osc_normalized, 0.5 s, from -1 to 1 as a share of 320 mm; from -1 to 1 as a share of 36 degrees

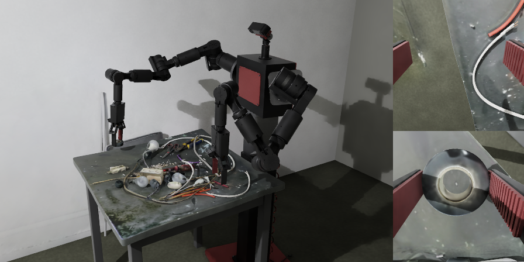R 674 -247 71, 8 -1 -100, -60 -80 -4, 63. L 372 453 132, -1 -3 -100, -3 -100 3, 86. Camera 939 1739 850, -32 -88 -34, -94 34 0

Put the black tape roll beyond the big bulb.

[0.002, 0.002, -0.054, 0.000, 0.000, 0.000, -0.31, 0.000, 0.000, 0.000, 0.000, 0.000, 0.000, -1.00]
